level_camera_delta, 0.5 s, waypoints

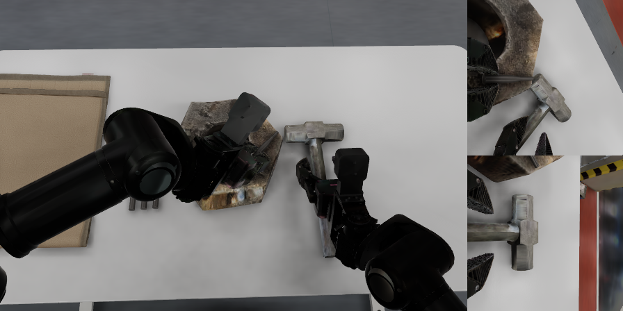R 201 831 373, -4 58 82, 100 0 5, 54. L 63 780 364, 42 77 48, 75 0 -66, 13. Camera 864, 2 91 42, 100 -2 0

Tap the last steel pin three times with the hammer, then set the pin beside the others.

R498520506499499502459 L498503499499500501487
